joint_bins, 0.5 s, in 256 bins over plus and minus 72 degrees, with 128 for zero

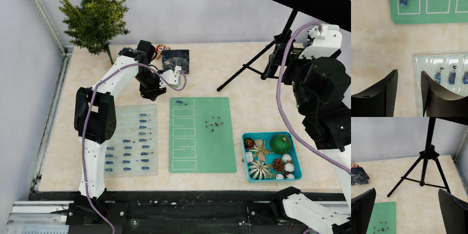R joints 21 56 78 -28 24 4, 315 -265 424, 99 -7 -11, -8 -100 -4, 86. L joints -19 128 112 -61 22 71, 439 121 78, 6 -42 -90, -100 2 -7, 35. Camera -155 16 959, 49 2 -87, 0 -100 -2

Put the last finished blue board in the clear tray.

128 128 128 128 128 128 255 118 142 150 124 127 123 101
